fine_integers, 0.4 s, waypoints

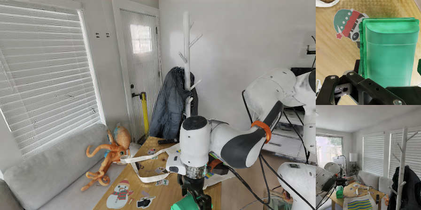R 379 199 77, 0 0 -100, -87 50 0, 88. Camera 262 575 629, 50 -79 -37, -86 -51 -6
37925,19852,7651,15685,-27201,-65,8760

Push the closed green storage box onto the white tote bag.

38178,19943,4630,15728,-27204,79,8736
